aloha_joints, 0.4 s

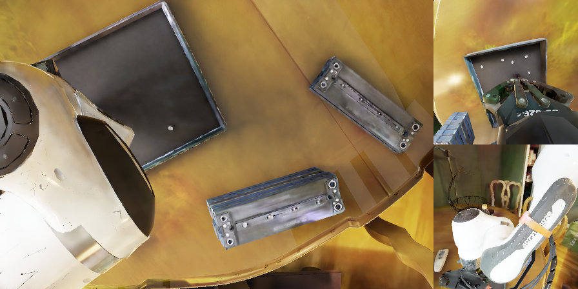R joints 21 44 9 -102 -12 145 109, 561 320 20, -1 0 -100, 96 29 -1, 5. Camera 583 223 681, -9 -15 -98, 2 -99 15
[0.365, 0.762, 0.156, -1.782, -0.208, 2.531, 1.905, 0.05]

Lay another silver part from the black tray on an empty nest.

[0.337, 0.658, 0.166, -1.874, -0.193, 2.522, 1.880, 0.00]
